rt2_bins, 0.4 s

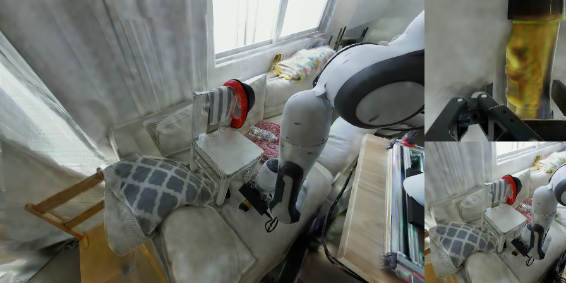R 424 133 19, 13 -2 -99, 97 -18 13, 68. Camera 323 516 790, 52 -51 -68, -74 -67 -6

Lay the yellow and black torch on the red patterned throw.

0 130 128 129 127 128 128 210
